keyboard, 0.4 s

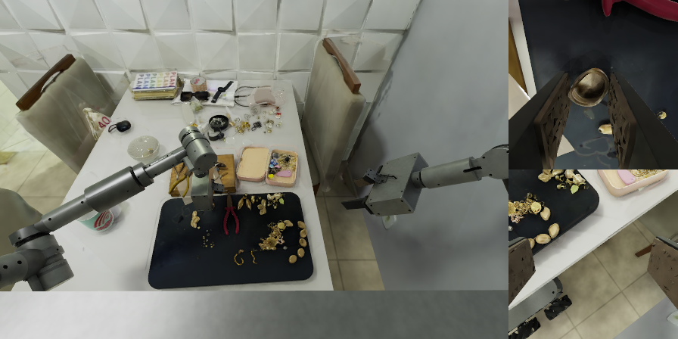R 266 550 355, -47 82 33, 57 0 82, 78. L -149 685 407, 0 100 1, 7 1 -100, 24. Base. Head 0 52. Camera 720, 0 78 62, 100 1 0

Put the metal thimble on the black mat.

L> f17 s1 x6
